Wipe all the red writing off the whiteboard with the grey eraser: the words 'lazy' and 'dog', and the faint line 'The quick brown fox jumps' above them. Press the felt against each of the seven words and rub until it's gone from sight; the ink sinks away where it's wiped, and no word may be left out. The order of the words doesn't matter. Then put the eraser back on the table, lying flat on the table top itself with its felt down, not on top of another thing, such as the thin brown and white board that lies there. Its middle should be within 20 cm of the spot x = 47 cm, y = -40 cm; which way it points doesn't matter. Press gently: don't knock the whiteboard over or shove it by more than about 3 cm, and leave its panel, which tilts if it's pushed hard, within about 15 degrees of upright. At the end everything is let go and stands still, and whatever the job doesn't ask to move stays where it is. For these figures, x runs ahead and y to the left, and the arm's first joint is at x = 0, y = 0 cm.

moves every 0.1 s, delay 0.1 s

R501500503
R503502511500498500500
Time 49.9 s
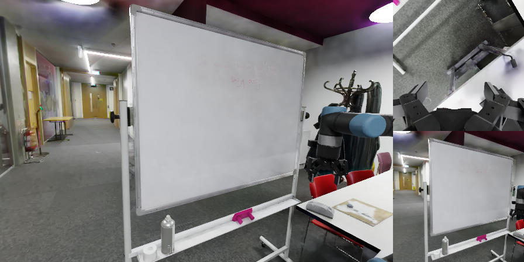C508 R632575423501600501598499481085

R506505524500495500500
R511509539500491500500
R517513555499488500500
R524519571499484500500
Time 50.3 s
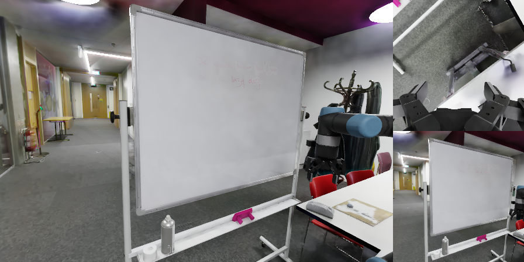C508 R634577431501600501599499488085

R532526584499481500500
R541534595499479500500
R550542603499476500500
R560551607499475500500
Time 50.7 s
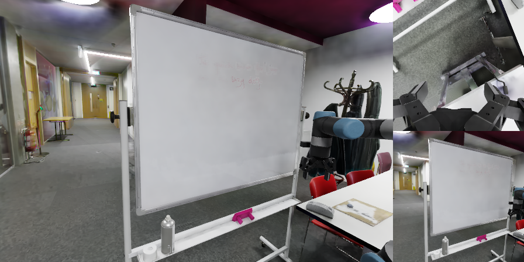C508 R641582450501600501600499502085

R549542582499480500500
R557549582499479500500
R564557581499478501500
R576568584500476501500
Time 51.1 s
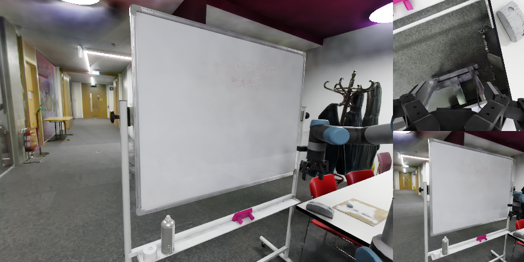C508 R654593472501600500598499521085

R562556566500481501500
R569563564500480501500
R573569560500480500500
R580577558499478500500
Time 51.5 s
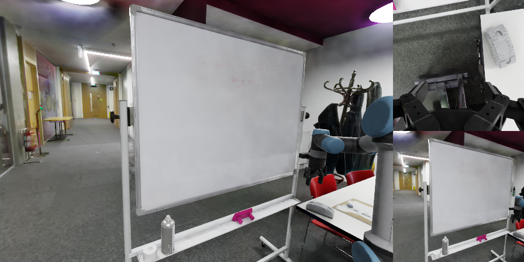C508 R673610491501600501592499539085

R565563544499483500500
R566565539499483500500
R565565534499483500500
R565567530500483500500
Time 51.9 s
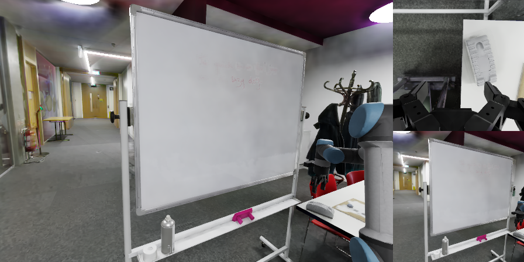C508 R687624501501600500586500551085

R562564525500484501500
R553556519500487501500
R540543513500490501500
R526529507500494500500
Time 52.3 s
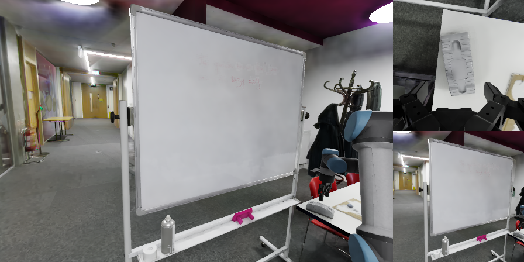C508 R702639507500600500578500562085

R515517504500497500500
R508510501
R504505500
R502503499
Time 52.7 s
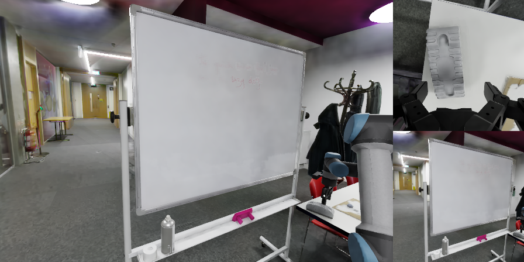C508 R704642508500600501577499564085

R501502499
R501502499
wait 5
R492503500499497500500
R477509502499492500500
R469512502499489500500
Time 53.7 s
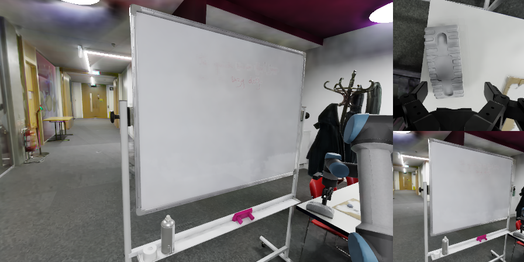C508 R704643508500600500576500565085

R472511502500490500500
R478508501500493500500
R486505500500496500500
R492503499
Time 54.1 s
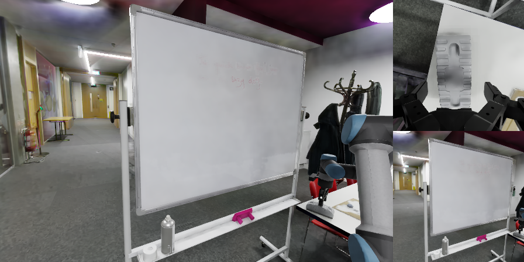C508 R698645508500600500571500570085

R495502499
R496502499
R497501499
R498501500
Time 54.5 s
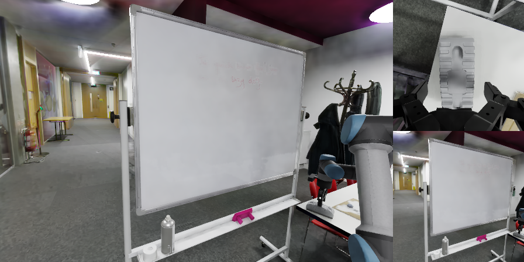C508 R697646508500600500571500571085

hold
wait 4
R501503500
R501506500
R501512500
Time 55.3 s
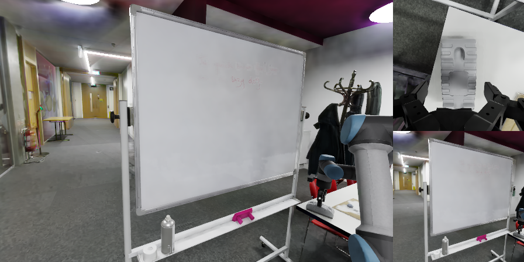C508 R697646508500600500571500571085

R500516499
R500516499
R500517499
R500517499
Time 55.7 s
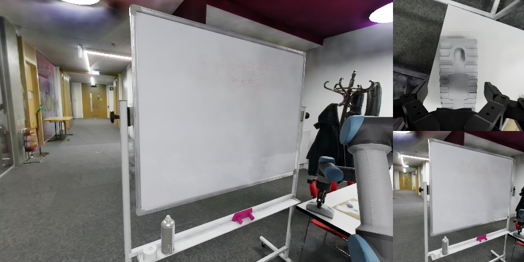C508 R697650508500600500571500571085

R501516499
R501515499
R501513499
R500509500
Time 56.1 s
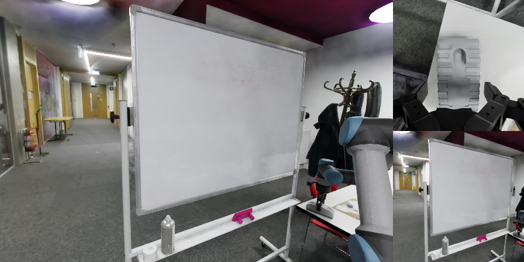C508 R697653508500600500571500571085

R500506500
R501504500500500500460
R501502499500500500460
R501501499500500500460
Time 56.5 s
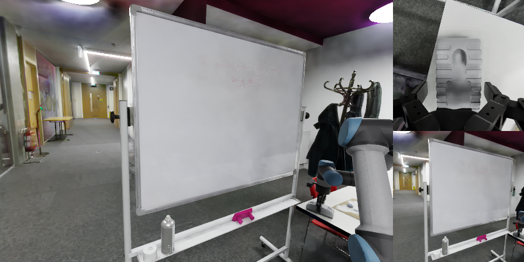C508 R697655508500600500571500571085

hold
R500500499500500500460
R501500500500500500460
R500497499500500500460
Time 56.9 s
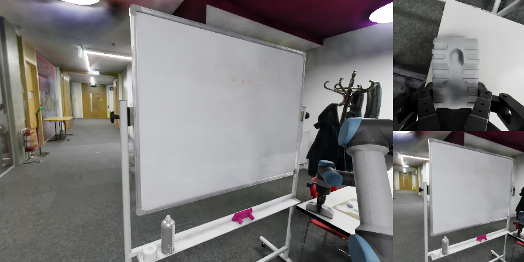C508 R697655508500600500571500571052

R500497499500500500460
R500497499500500500460
R500497499
R500497499
R501497500
R501498500
R501492501
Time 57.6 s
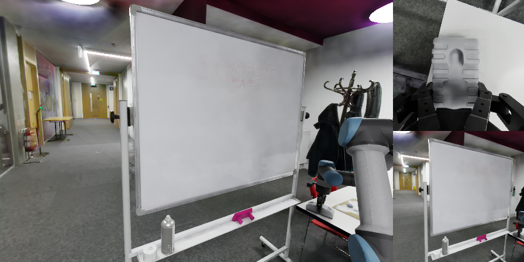C508 R697654508500600500570500571052

R501487501
R501482501
R501478501
R501476502
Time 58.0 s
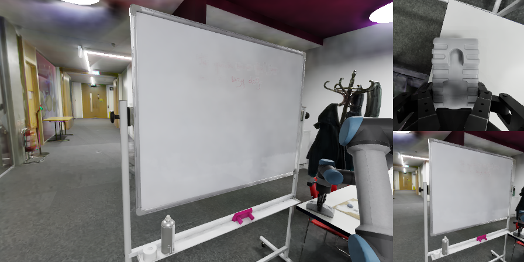C508 R697651507500600499570500571052

R501480502
R501486503
R501491503
R501495503
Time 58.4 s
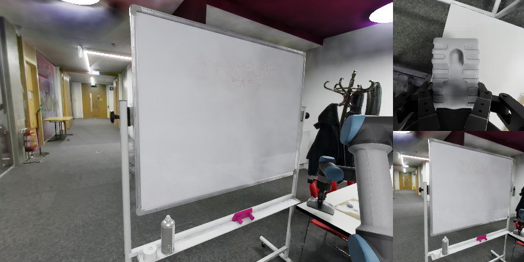C508 R697647507500600499570501571052

R501497503
R501497503
R501498503
R501499503
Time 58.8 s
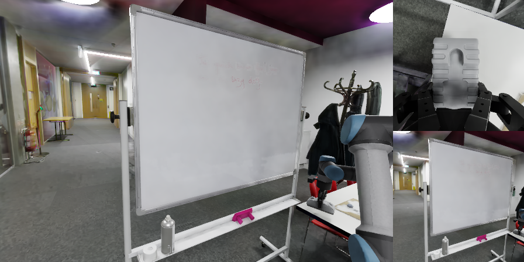C508 R697647507500600500570500571052

hold
hold
hold
hold
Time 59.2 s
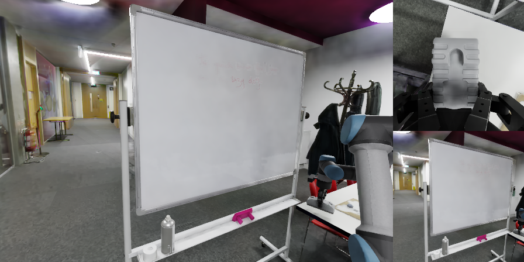C508 R697646508500600500571500571052

hold
R499502499
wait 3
R498492506503499501490
R495467525512496502490
R489425551526492504490
R480370576543485504490
R482381567539487503490
R486405550530489502490
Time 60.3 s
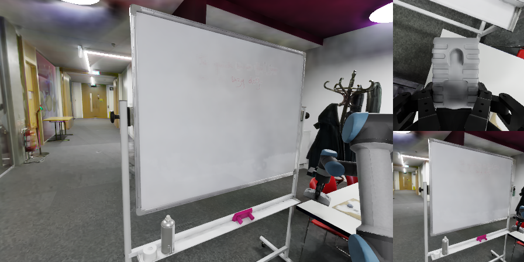C508 R694629521496597522566486574052

R478366554540484501490
R482393539531487500490
R467330545547479498490
R473359533538483498490
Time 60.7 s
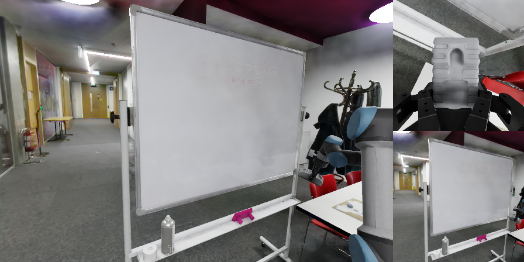C508 R689603532491587548557465574052

R478389522529487498490
R463341514541480494490
R470373507532484495490
R475396503527487495490
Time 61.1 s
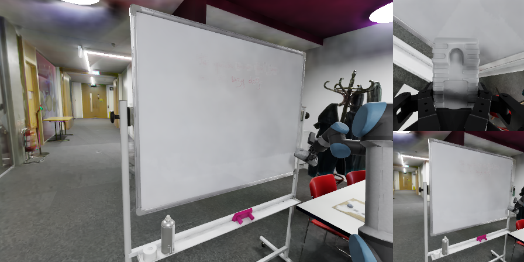C508 R681566538483567572545440566052

R457347488539479491490
R465377487531483492490
R471399487525486493490
R452358467536480488490
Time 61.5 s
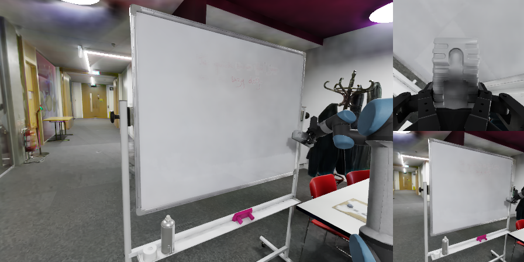C508 R674541537477551583534424556052

R461387470529484490490
R441347446541478484490
R452379453533482487490
R463409461525487490490
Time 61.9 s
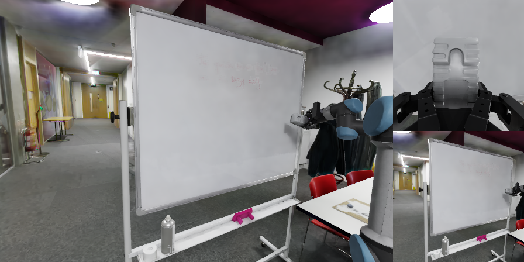C508 R661508528466527590517408534052

R454399446529484487490
R449397436530484485490
R457414444526486487490
R462428449522488488490
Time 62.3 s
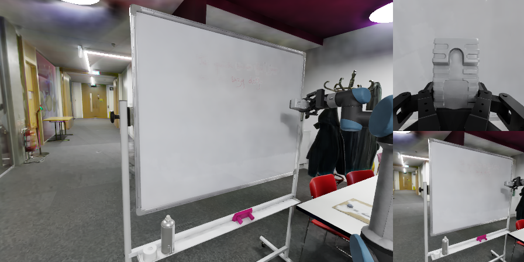C508 R651487516457511590505401515052

R475453465515492492490
R485470477509496495490
R491482486506498497490
R496489492503499498490
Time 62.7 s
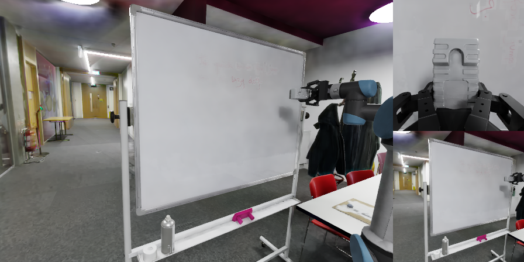C508 R647479509453505588500400506052

R497492494
R498494496
R499495497
R499497498
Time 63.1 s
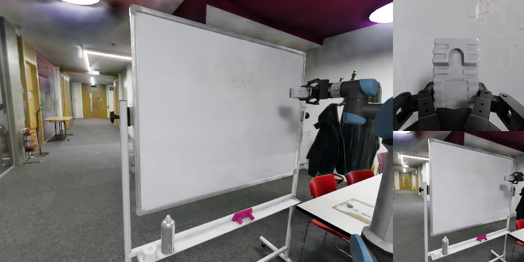C508 R646477508453505588499400504052

hold
hold
hold
hold
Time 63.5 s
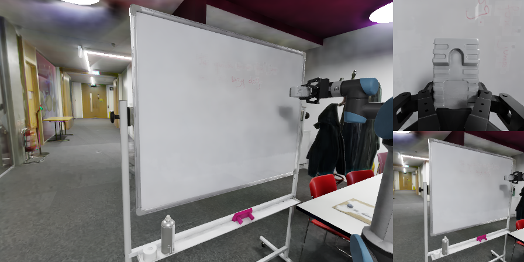C508 R645477508453504588498400504052

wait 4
R492498505
R466489517500497500490
R429478529500495500490
R388468538500492501490
R401473532500493501490
R380471528500492501490
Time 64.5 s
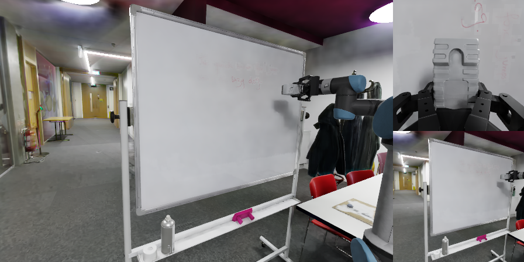C508 R629471515449504586498400504052

R377474520500492501490
R401480513500493500490
R416484507500494500490
R445491503500496500490
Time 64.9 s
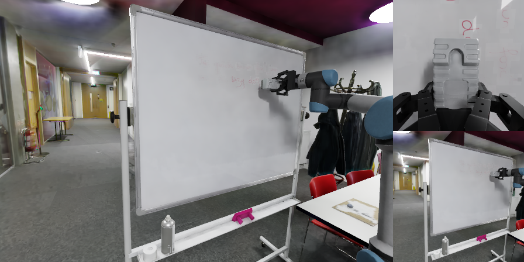C508 R601465520444504582499400504052

R466495501
R480498501
R489499501
R494500501
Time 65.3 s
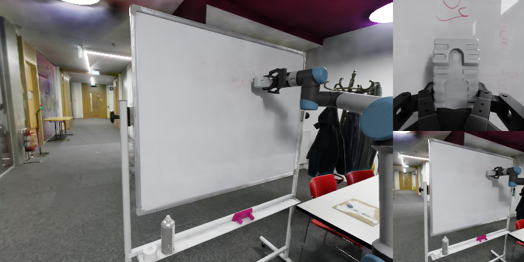C508 R595464520442504582499400504052

R497500500
hold
hold
hold
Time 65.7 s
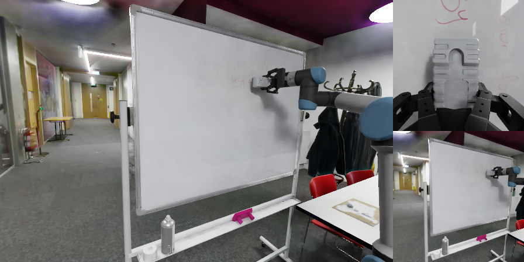C508 R594464520442504581499400504052

hold
R496501502500497500490
R491501503500493500490
R485501502500492500490
R482500501500492500490
R479500498500493500490
R482500498500495500490
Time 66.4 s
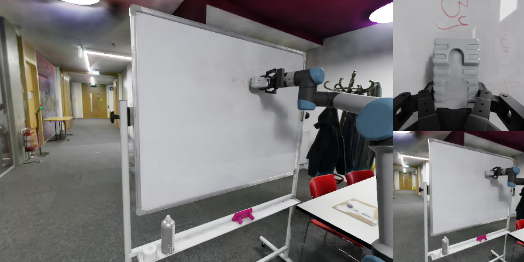C508 R591464520437504578499400504052

R480500495500496500490
R480501493
R478501491
R478501489
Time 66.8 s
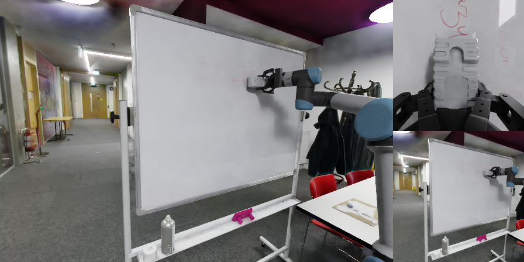C508 R586464519435504576498400504052

R477501489500498500490
R477501488
R477501487
R479501488
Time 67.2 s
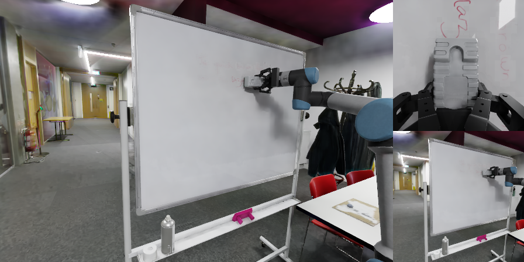C508 R580464516434504575498400504052

R479501488500498500490
R479501488
R479501487
R478501487500498500490
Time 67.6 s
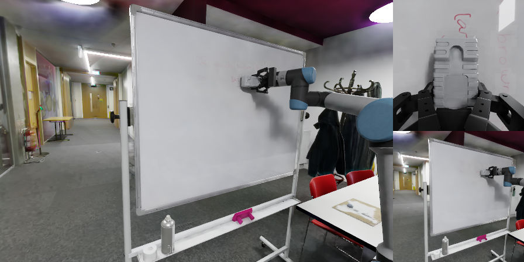C508 R576464514433504574498400504052

R478501487
R478501487
R478501486500498500490
R480501488
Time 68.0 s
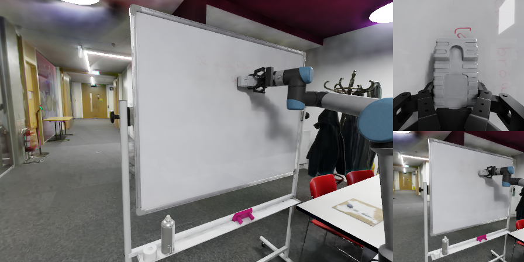C508 R571465511432504573498400504052

R480501488
R480501488
R479501487500498500490
R478501487
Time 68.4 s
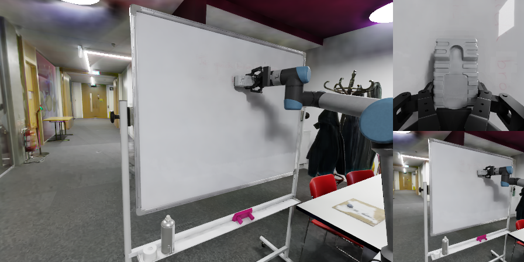C508 R566465508431504572498400504052

R478501487
R478501488
R478502488500498500490
R479501489
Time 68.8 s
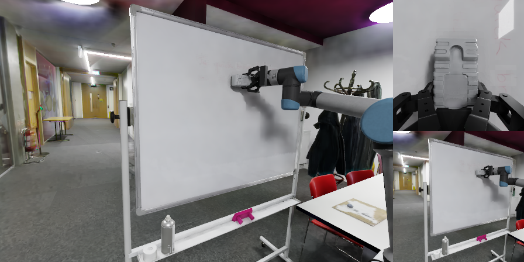C508 R560465505430504571498400504052

R479501489
R479501489
R479500489500499501490
R478500489
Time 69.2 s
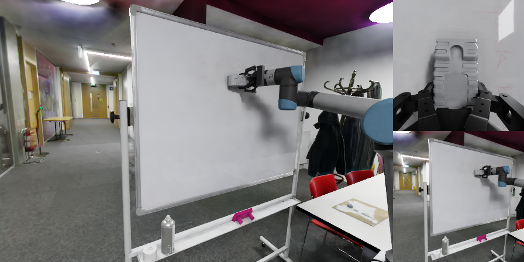C508 R555465502429504570498400504052

R478500488500498501490
R477500488
R477500488
R479500489
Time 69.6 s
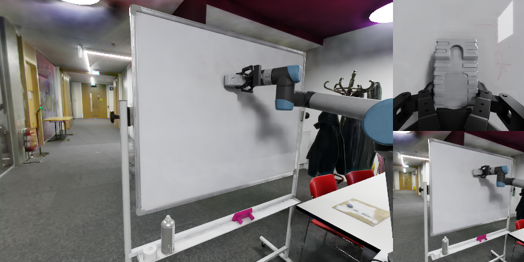C508 R550465499428504569499400504052

R479500489500498500490
R479500489
R479501489
R478501489
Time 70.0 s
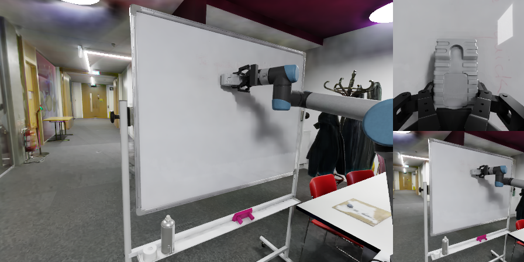C508 R546465497427504569499400504052

R478501489500498500490
R478501489
R477501488
R479501489
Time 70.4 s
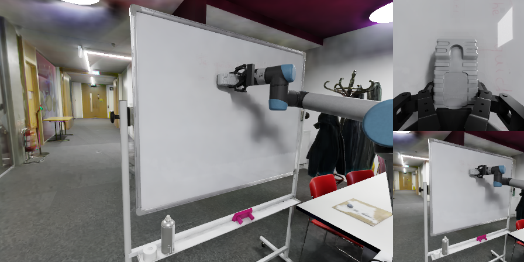C508 R540465494426504568499400504052

R480498489
R481496488500501500490
R482494487500502500490
R482492486500504500490
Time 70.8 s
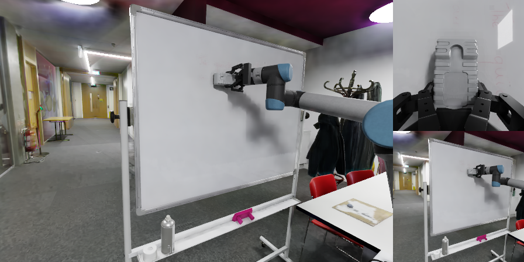C508 R535465491427504568499400504052

R482492486500504500490
R483492487500504500490
R484490488500504500490
R484487490500505499490
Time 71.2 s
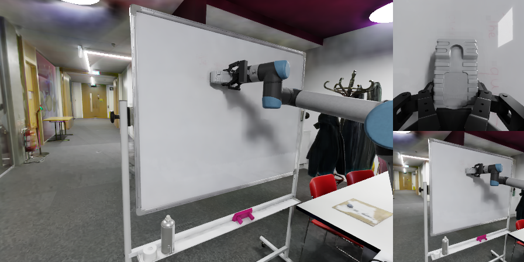C508 R531463488429504570499400504052

R485485491500505499490
R484484491500506499490
R484483491500506500490
R485484492500505500490
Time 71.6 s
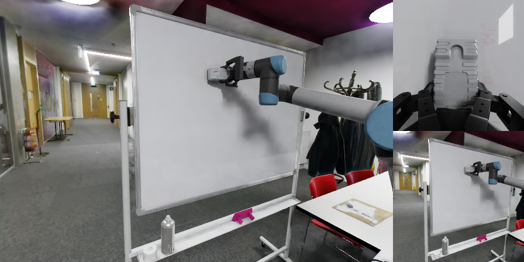C508 R528459486432504574499400504052

R485484492500505500490
R485484492500505500490
R485483492501505500490
R485483492501506500490
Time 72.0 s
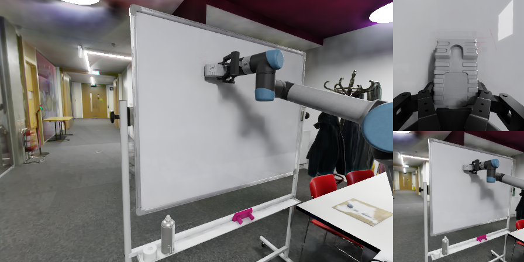C508 R525456484435504576499400504052

R485483492501506500490
R486484492500506500490
R486484492500505499490
R485484492500505499490
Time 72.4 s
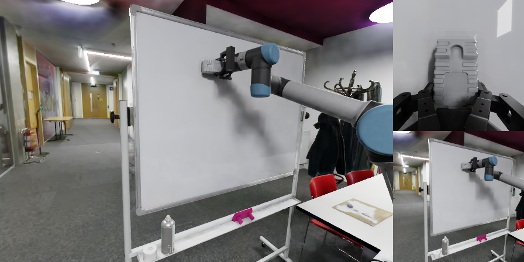C508 R521451482439504579499400504052

R485483492500505499490
R484483492500506500490
R484483492500506500490
R485485492500506500490
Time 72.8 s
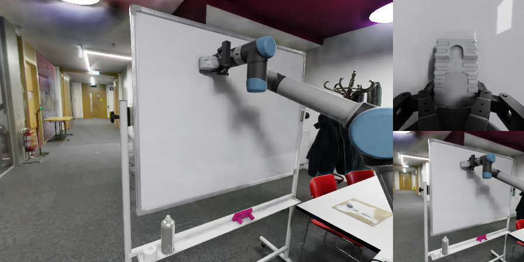C508 R518447480442504582499400504052

R493489499500505500490
R501494505500505500490
R509497511500505499490
R510499512500504499490
